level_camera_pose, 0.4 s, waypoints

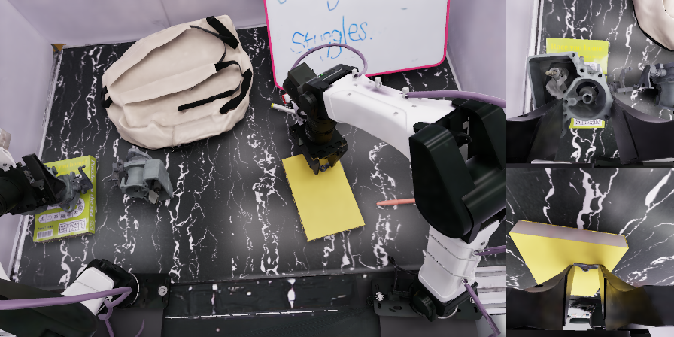R 107 683 274, 1 100 0, 90 -1 43, 37. L -492 601 205, -10 72 69, 98 -5 20, 62. Camera 717, -7 93 36, 100 8 0
R527671318501600500590499543037 L377650301490572569598495520062

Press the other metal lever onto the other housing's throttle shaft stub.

R527671318500600499590501543000 L372652300480573565597506523021
